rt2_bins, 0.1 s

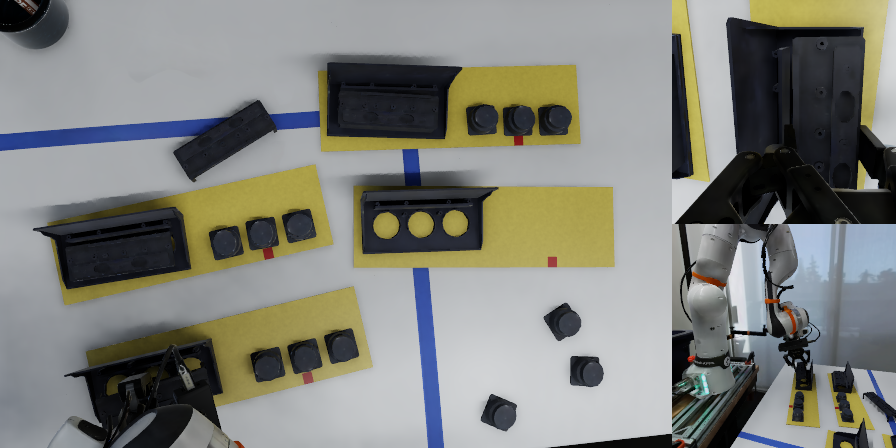R 294 272 74, 25 3 -97, -96 -10 -25, 49. Camera 458 72 966, 5 -7 -100, -11 -99 6

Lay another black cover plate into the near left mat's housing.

0 128 128 128 128 128 128 226
